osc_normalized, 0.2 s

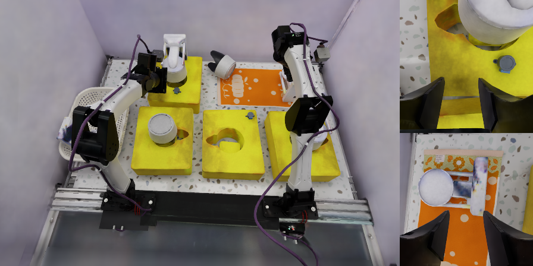R 504 -348 189, 25 -74 -62, -97 -13 -23, 48. L 457 229 136, 71 -4 -70, -7 -100 -2, 47. Camera -165 18 893, 47 3 -88, 4 -100 -1

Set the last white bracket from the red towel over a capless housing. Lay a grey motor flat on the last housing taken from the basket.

[-0.005, -0.012, -0.030, 0.002, 0.010, -0.008, -0.12, -0.008, -0.144, -0.001, 0.006, -0.074, 0.072, -0.12]
